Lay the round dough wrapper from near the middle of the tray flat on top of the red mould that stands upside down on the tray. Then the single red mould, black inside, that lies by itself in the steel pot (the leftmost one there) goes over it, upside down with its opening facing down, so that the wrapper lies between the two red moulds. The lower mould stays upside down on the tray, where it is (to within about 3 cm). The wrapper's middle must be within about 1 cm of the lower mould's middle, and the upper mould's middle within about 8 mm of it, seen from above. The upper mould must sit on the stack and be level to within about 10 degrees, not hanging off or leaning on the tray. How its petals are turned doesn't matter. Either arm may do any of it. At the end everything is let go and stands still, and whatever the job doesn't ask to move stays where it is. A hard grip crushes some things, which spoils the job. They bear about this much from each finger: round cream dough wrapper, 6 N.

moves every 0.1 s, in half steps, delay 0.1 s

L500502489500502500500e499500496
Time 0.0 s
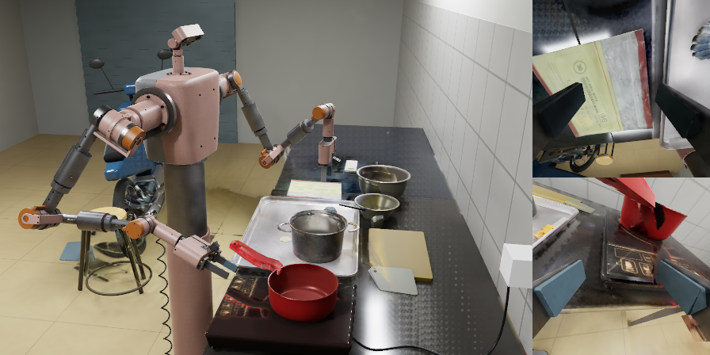C520 R476702591586537465475471408078e329675630 L565700784500600500465500406078e511680811

L494510455497512499500e495502487
L489518417496524495500e493504475
L479524378495536493500e491506463
L466524344493544492500e489504453
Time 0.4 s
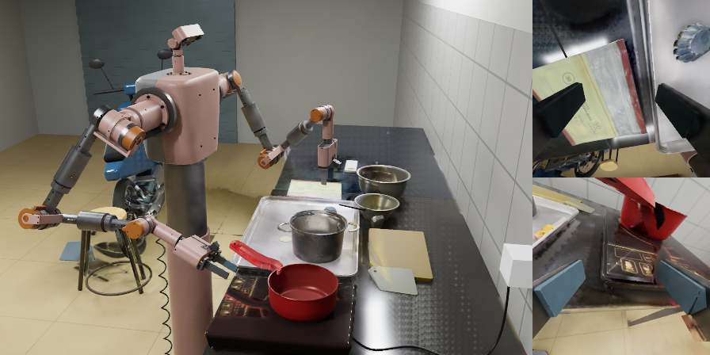C520 R476702591586537465475471408078e329675630 L565701773503600498455500411078e511680808

L447524321490550491500e486504445
L427520307488554490500e484502440
L407516300486556490500e481500437
L386510301484558491500e480498435
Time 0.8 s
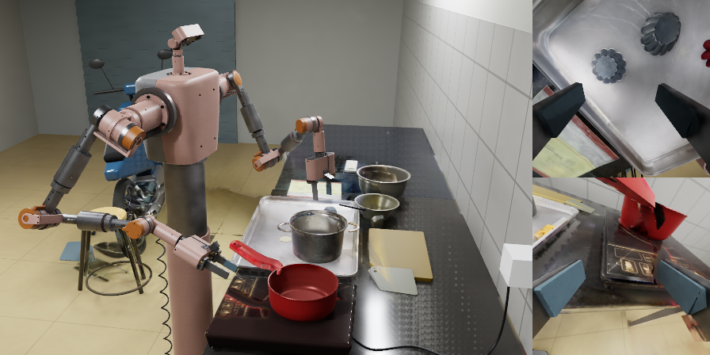C520 R476702591586537465475471408078e329675630 L555705736509599488426499432078e509680797

L371504311484556491500e478498435
L366500334484552491500e479496442
L367498359484546491500e479496450
L379494387487538494500e480496456
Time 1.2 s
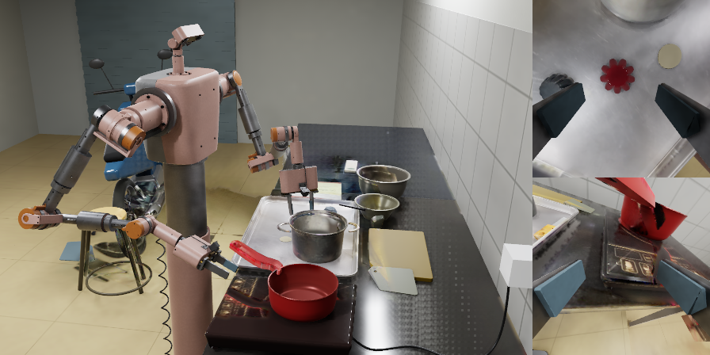C520 R476702591586537465475471408078e329675630 L531705700509596473406499465078e505679785

L402494419490530497500e482496464
L438496453495518498500e488498479
L472500481497508499500e495500491
L487502494
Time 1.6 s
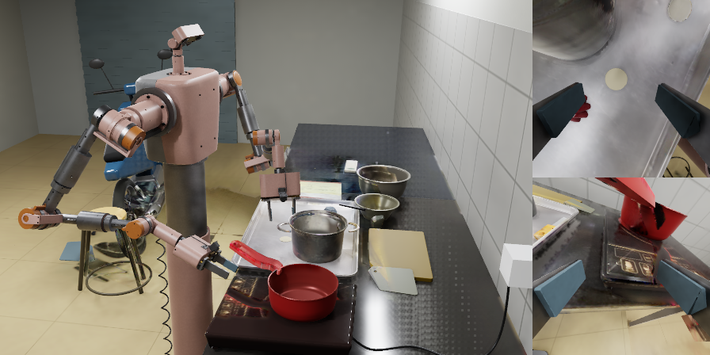C520 R476702591586537465475471408078e329675630 L515704685506594466402500483078e503678779

L491502499
L493502498
L492502496
L492502496
L496502500
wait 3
L504508492500500500478
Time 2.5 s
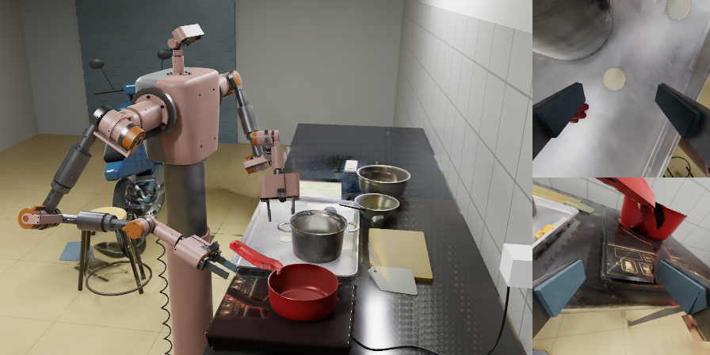C520 R476702591586537465475471408078e329675630 L515705685506594466402500483078e502678779

L508518486500500500478
L509516488500500500492
L509516490
L509518488
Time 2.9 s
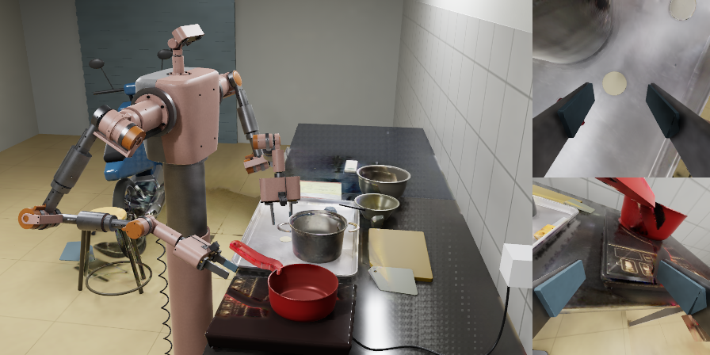C520 R476702591586537465475471408078e329675630 L516708683506594466401500483057e503678779

L509518488e513492500
L507516489e513492501
L507516491
L505510496
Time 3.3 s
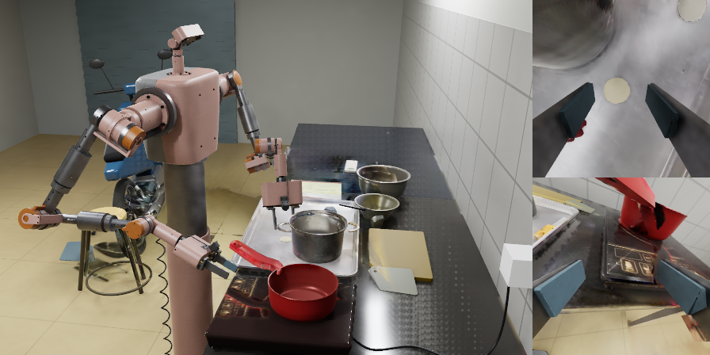C520 R476702591586537465475471408078e329675630 L517711680506594466402500483056e504677779

L504510499
L503512497
L501514497
L502514499
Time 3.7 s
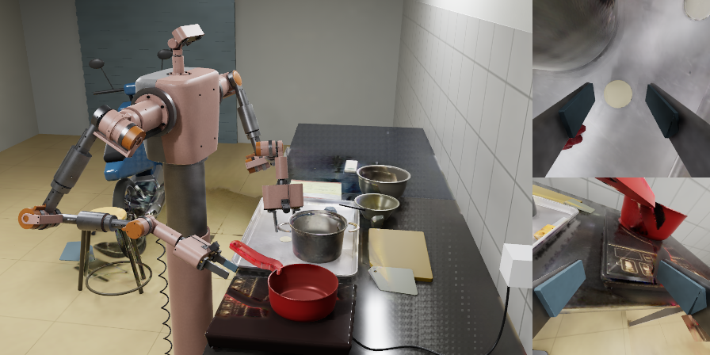C520 R476702591586537465475471408078e329675630 L518713680506594466401500483056e504678779

L502512499
L500510500
L500508500
L502508499
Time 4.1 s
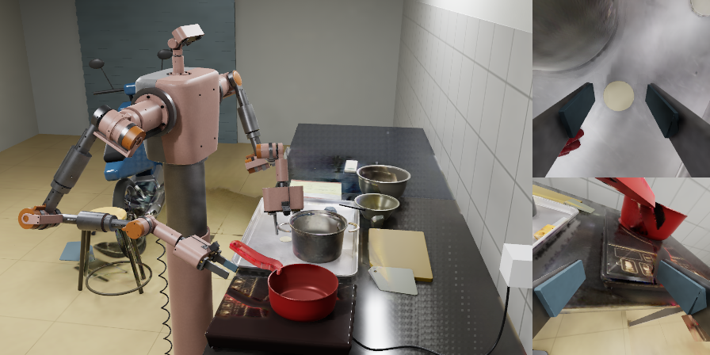C520 R476702591586537465475471408078e329675630 L518715679506594466401500483056e503678780

L502508499
L500506500
L500504500
L500506500
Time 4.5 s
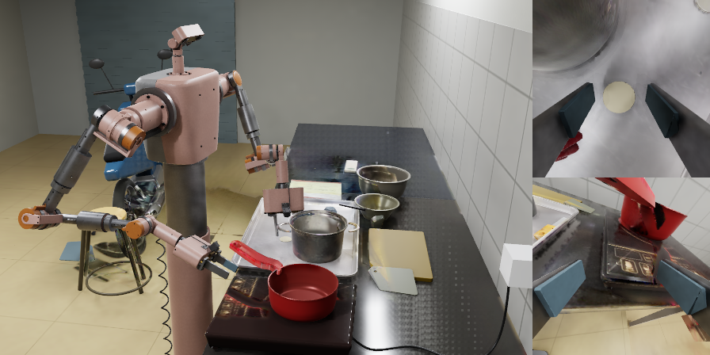C520 R476702591586537465475471408078e329675630 L519716679506594466401500483056e503678780

L500506500
L500506500
L500506500
L500506500
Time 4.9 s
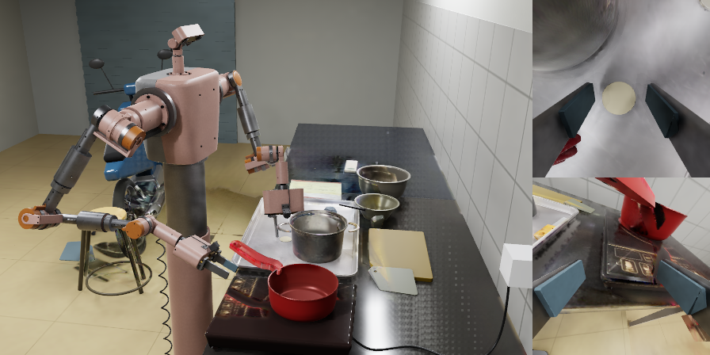C520 R476702591586537465475471408078e329675630 L519718679506594466401500483056e503678780

L501506502
L501504502
L500506500
L500506500
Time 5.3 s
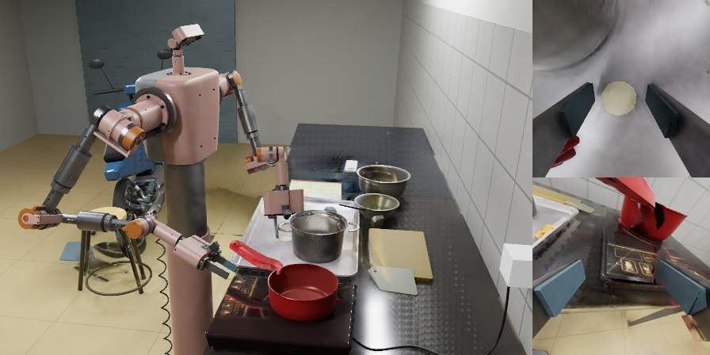C520 R476702591586537465475471408078e329675630 L519718679506594466401500483056e503679780

L500506500
L500504500
hold
hold
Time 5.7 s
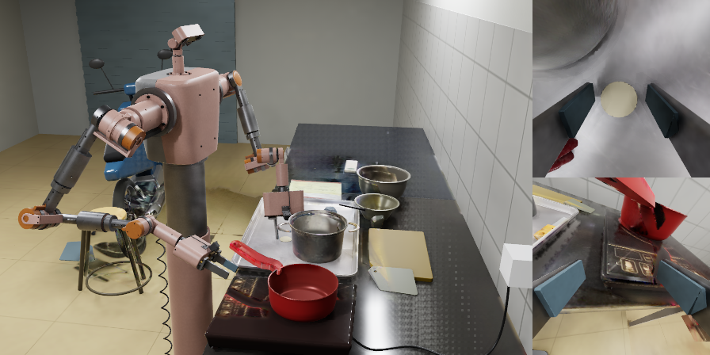C520 R476702591586537465475471408078e329675630 L519719679506594466401500483056e503679781

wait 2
L501502502
L501504502
L501504502
L501504502
L501506502
L501506502
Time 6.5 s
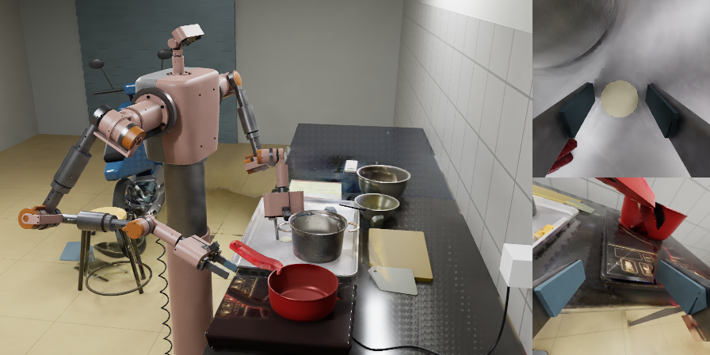C520 R476702591586537465475471408078e329675630 L519720680506594466401500483056e503679781

L501504502
L500504500
L500506500
L500506500
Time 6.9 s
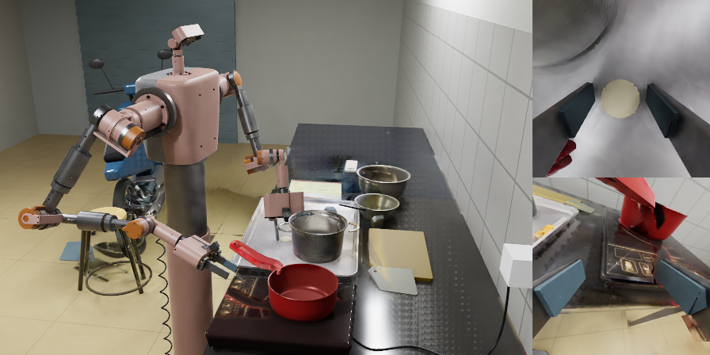C520 R476702591586537465475471408078e329675630 L519721680506594466401500483056e502679781

L500504500
L501504502500500500485
L501504502500500500485e490504497
L501504502503500501494e490504495
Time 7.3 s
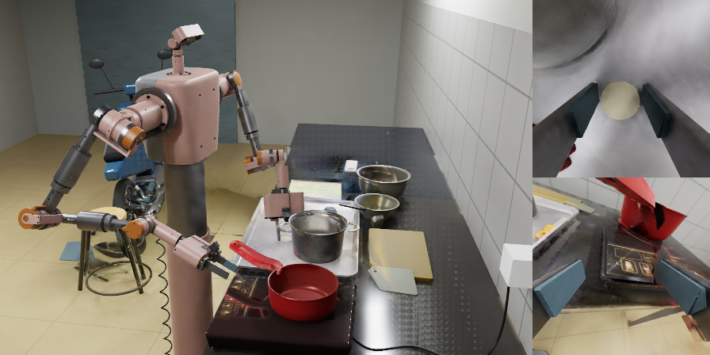C520 R476702591586537465475471408078e329675630 L519721679506593465401500483043e502679781

L499504503
L499504503
hold
L501504502
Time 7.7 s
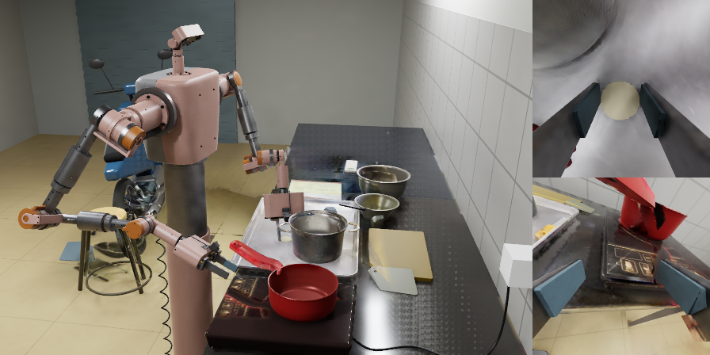C520 R476702591586537465475471408078e329675630 L519721679506594465401500483042e501680781

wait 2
L499504503
L499504503
L501502504
L501504502
L501504502
L499502503
L499504503
L501504502
L501504502
L501504504
L501500502
L501498502
L500492504
L499488503
L500480500
L500474500
L502474499
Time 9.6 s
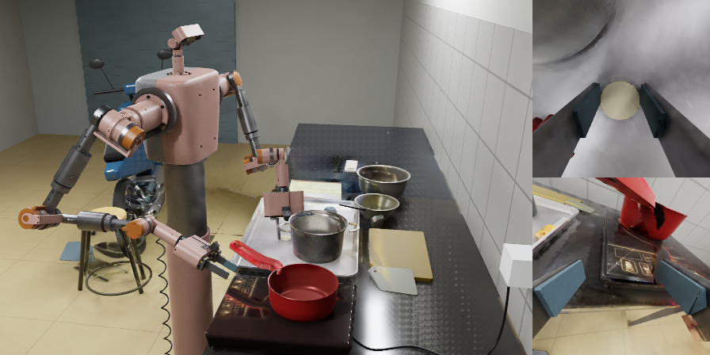C520 R476702591586537465475471408078e329675630 L519719680506594467401500483042e502679780

L500474500
L500472500
L499476498
L499476498
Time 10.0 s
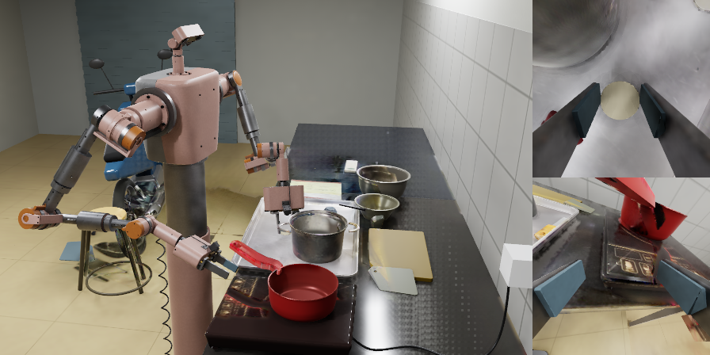C520 R476702591586537465475471408078e329675630 L519713680506594467401500483042e503677778

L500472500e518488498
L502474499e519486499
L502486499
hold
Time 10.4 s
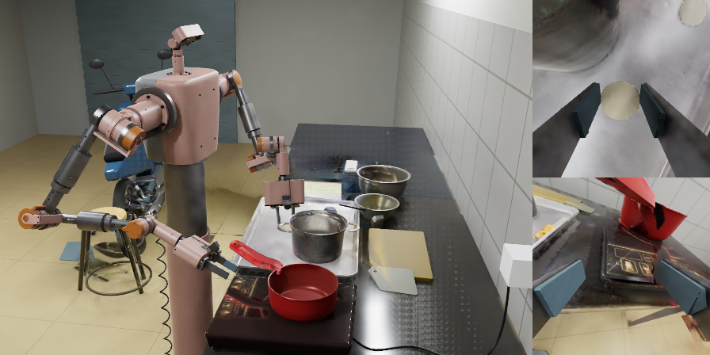C520 R476702591586537465475471408078e329675630 L519709680506594467401500483042e505676777

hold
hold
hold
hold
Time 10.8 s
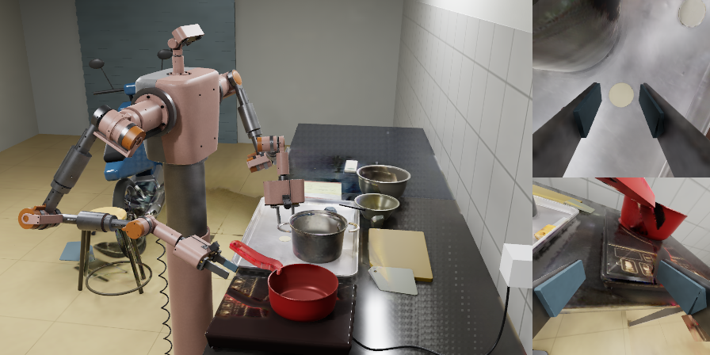C520 R476702591586537465475471408078e329675630 L519709680506594467401500483041e507676780

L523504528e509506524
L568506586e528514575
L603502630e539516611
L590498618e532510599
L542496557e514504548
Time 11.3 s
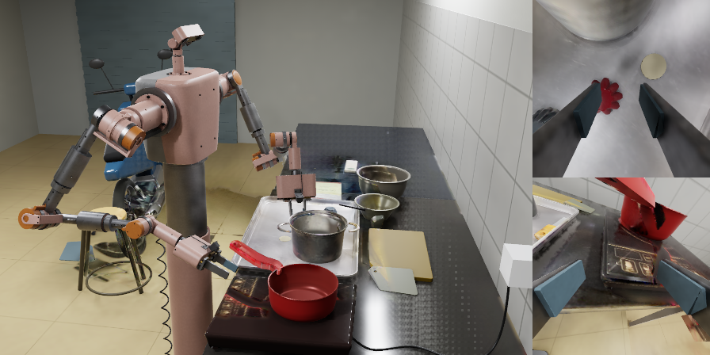C520 R476702591586537465475471408078e329675630 L535709701506594467402500483041e511677791

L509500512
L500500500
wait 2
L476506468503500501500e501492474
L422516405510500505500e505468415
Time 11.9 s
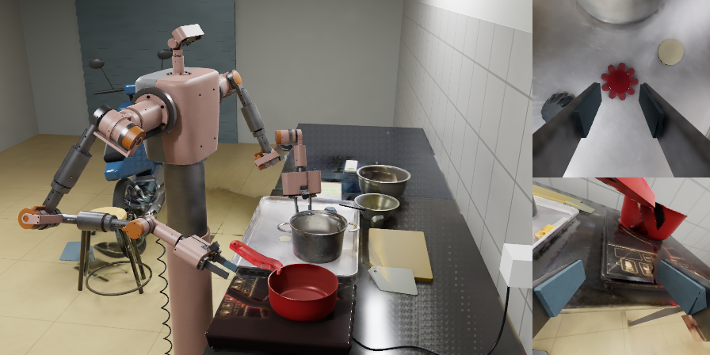C520 R476702591586537465475471408078e329675630 L534709700505594467402499482041e512676791

L388520369517502505500e506446372
L408512393515504499500e502446389
L459504453508504497500e500472447
L492500490
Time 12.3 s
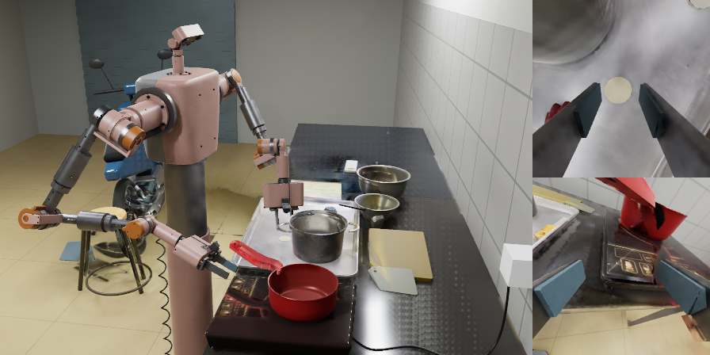C520 R476702591586537465475471408078e329675630 L516712680503597475401499483041e512669776

hold
hold
hold
L503506501500500500515
L503512503500500500515
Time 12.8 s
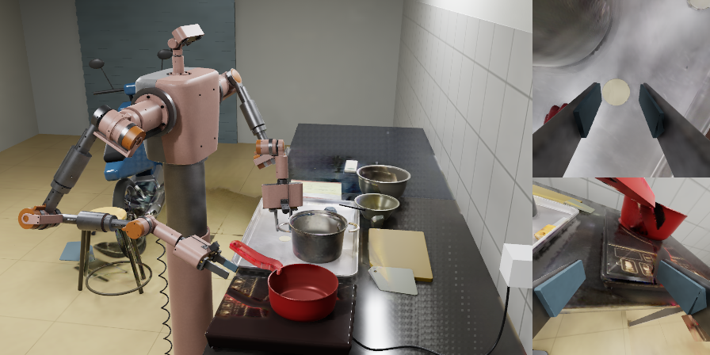C520 R476702591586537465475471408078e329675630 L517712680503597476401499483046e512669775

L503514503
L503514503e478518498
L503512501e473520497
L498510501
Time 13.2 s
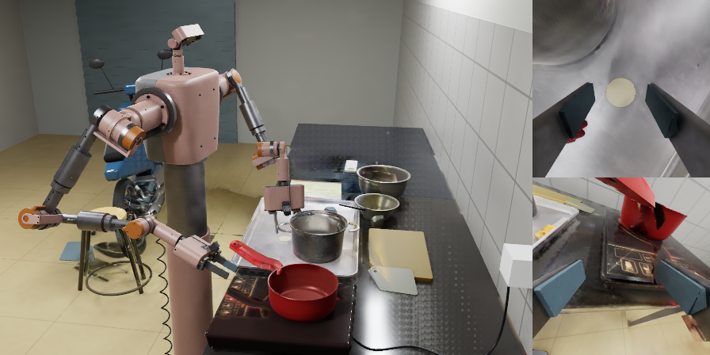C520 R476702591586537465475471408078e329675630 L518715681504597476401500483056e511671775

L500508500
L502510499
L502508499
L502506499e486510497
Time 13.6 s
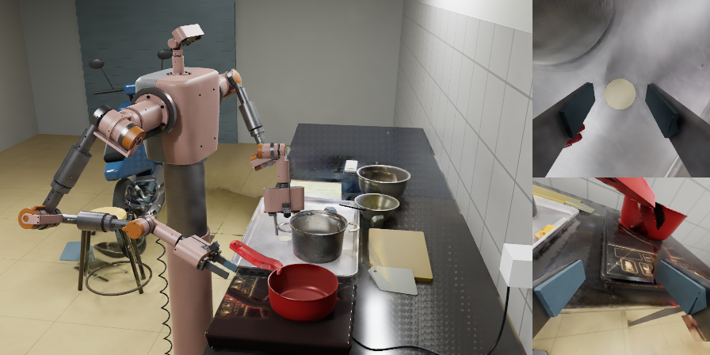C520 R476702591586537465475471408078e329675630 L518716681504597476401500483056e509672775

L500506500e483510495
L497506499
L500506500
L500504500
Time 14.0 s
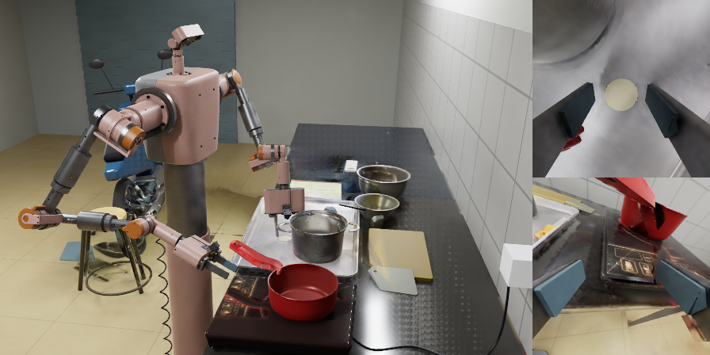C520 R476702591586537465475471408078e329675630 L519717681504597476401500483056e507673775

L500504500
L500504500
L500504500
L500504500
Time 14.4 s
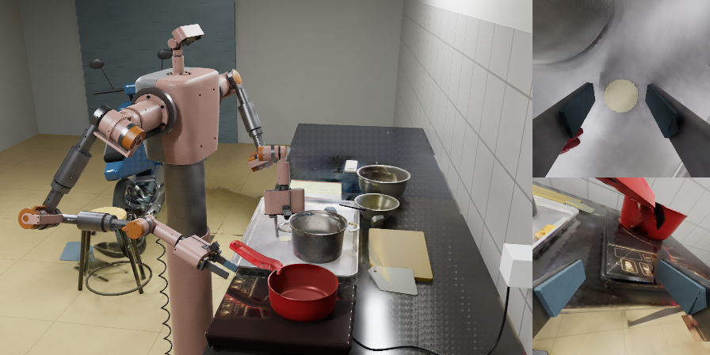C520 R476702591586537465475471408078e329675630 L519718681504597476401500483056e507673775

L500506500
L500506500e489506498
L500506500e488506496
L499506498
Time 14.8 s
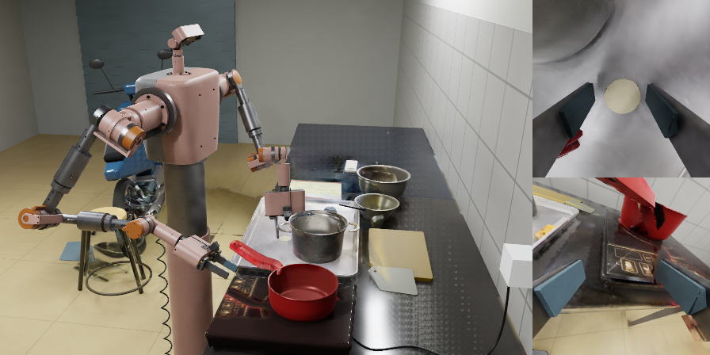C520 R476702591586537465475471408078e329675630 L519719681504597476401500483056e506674775

hold
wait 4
L500502500
L498504501
L498504501
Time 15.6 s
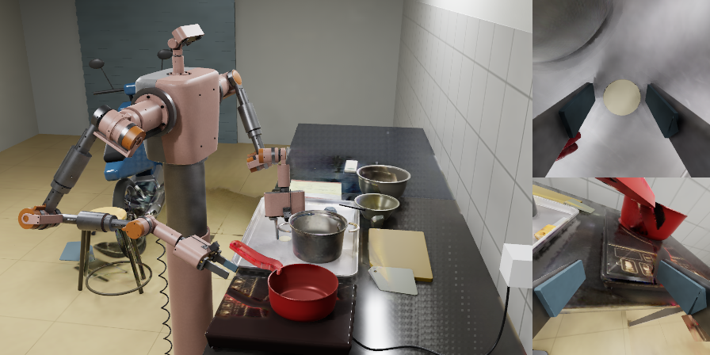C520 R476702591586537465475471408078e329675630 L519720681504597476401500483056e505675775

L497504499
L497504499
hold
L500504500
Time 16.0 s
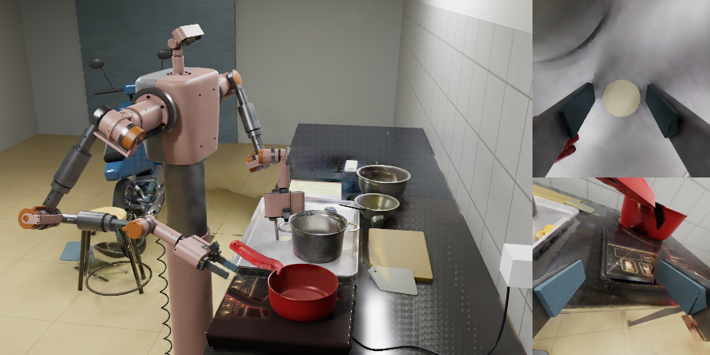C520 R476702591586537465475471408078e329675630 L519721681504597476401499483056e505675775

L500506500
L500506500
L500504500
L498502501500500500484
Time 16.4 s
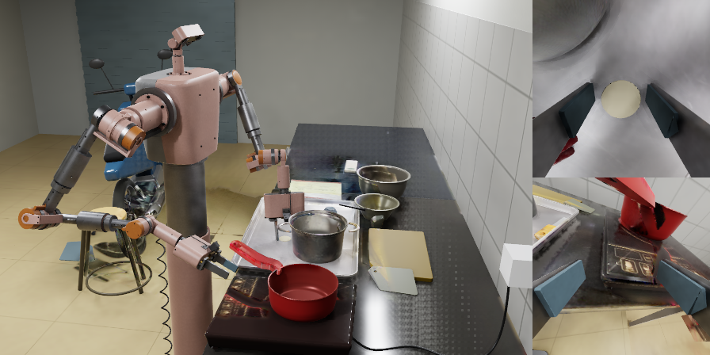C520 R476702591586537465475471408078e329675630 L519721680504597476402499483056e505675775

L500502500500500500484
L499502498500500500494
hold
hold
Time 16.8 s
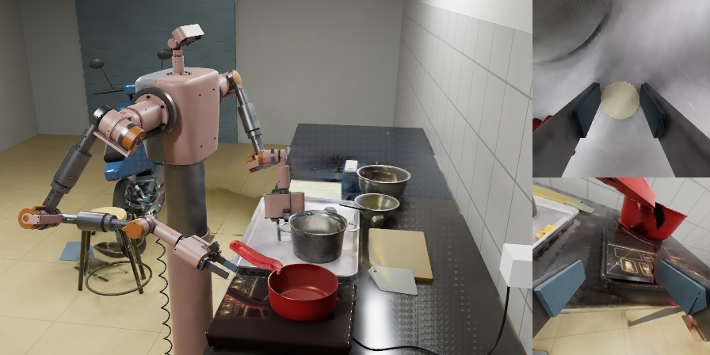C520 R476702591586537465475471408078e329675630 L519721680504597476401500483042e505675775

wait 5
L498498501
L500494500
L500492500
L500490500
L501486502
L501484502
L500488500
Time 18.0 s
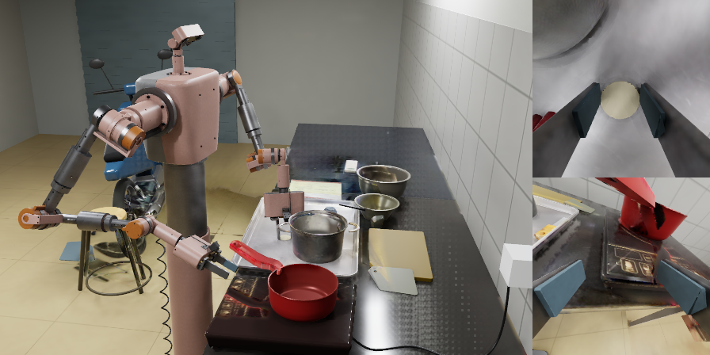C520 R476702591586537465475471408078e329675630 L518720681504597477401500483042e505675775

L499496498
hold
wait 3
L500490506
L499480513
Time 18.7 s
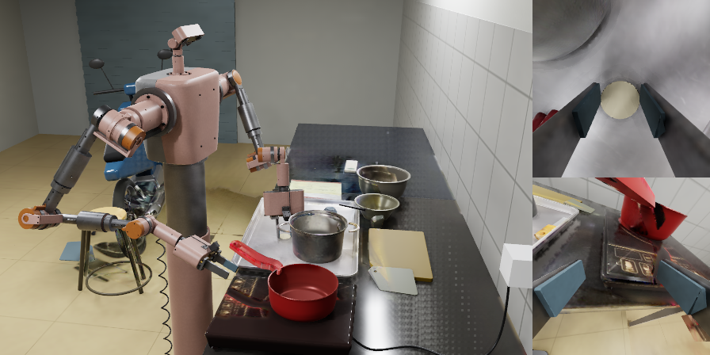C520 R476702591586537465475471408078e329675630 L518718681504597477401500483042e505674775

L500480511
L505484513
L509484518
L509482520
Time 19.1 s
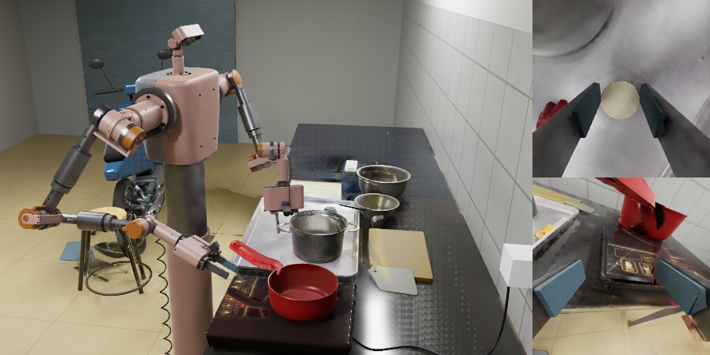C520 R476702591586537465475471408078e329675630 L518714684504597476401500483042e506674776

L507486514
L514494514
L521498518
L524498519
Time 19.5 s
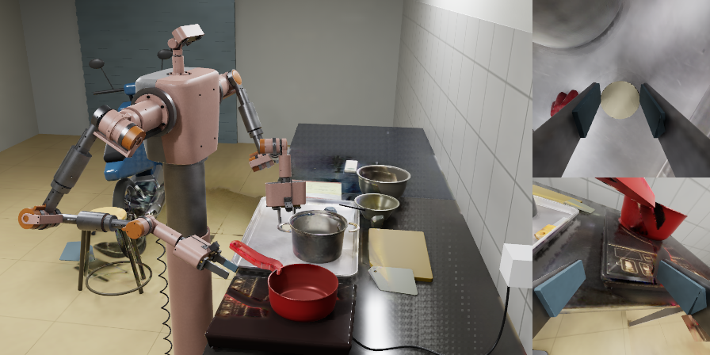C520 R476702591586537465475471408078e329675630 L521713688504597476401500483042e508674779

L521498518
L523500517
L525500516
L524500514
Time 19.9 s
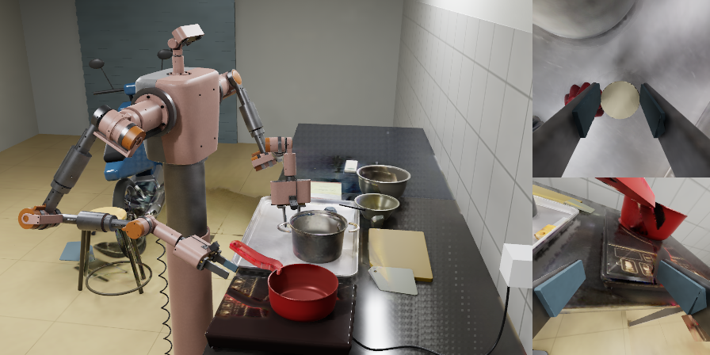C520 R476702591586537465475471408078e329675630 L526713691504597477401500483042e510674782

L522500513
L514500508
L513500506
L515500507
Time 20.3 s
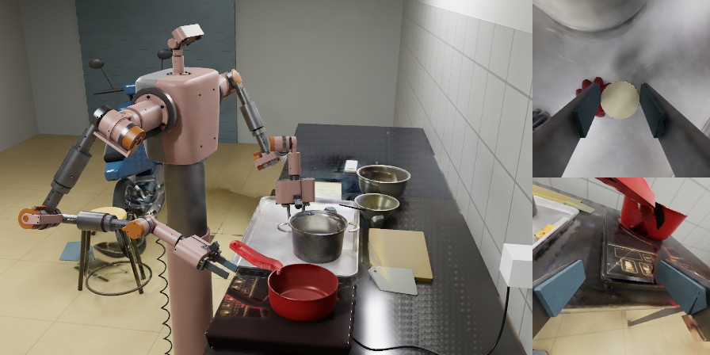C520 R476702591586537465475471408078e329675630 L529713693504597477401500483042e512674784

L518500508
L515500507e515492512
L515500507e515492512
L515500507
